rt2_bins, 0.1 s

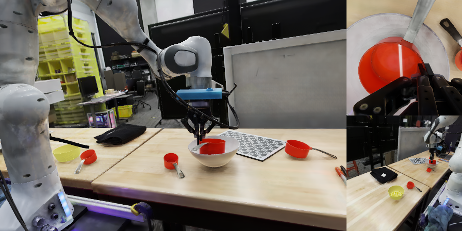R 318 -386 89, -20 3 -98, -14 99 6, 4. Camera -376 -593 362, 90 38 -23, 36 -93 -13

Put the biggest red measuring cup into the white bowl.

0 128 128 126 128 128 128 254
